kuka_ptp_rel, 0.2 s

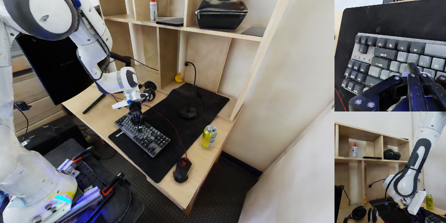R joints -9 27 16 -126 -39 116 37, 417 -46 49, -39 -51 -77, -8 85 -52, 0. Camera 94 -467 628, 61 44 -65, 58 -81 -1

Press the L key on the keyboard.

PTP_REL {A1 0.02, A2 0.00, A3 -0.02, A4 -0.08, A5 -0.01, A6 0.06, A7 0.06}
GRIP(0.1)
